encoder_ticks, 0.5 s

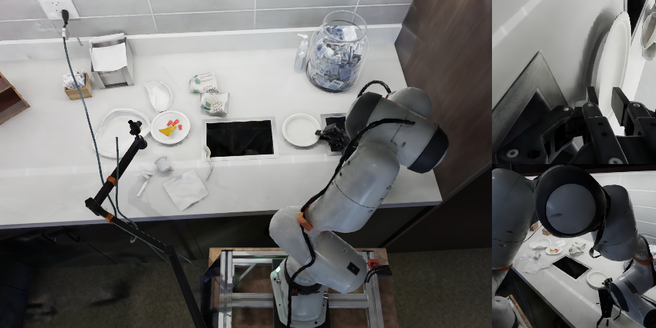R joints -40 35 7 -124 74 118 -68, 512 -106 24, 43 76 -49, 22 43 87, 22. Camera -231 168 1257, 45 0 -89, 1 -100 0
1593,2443,2123,637,2886,3389,1271,22

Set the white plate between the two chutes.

1593,2438,2121,632,2883,3388,1277,22
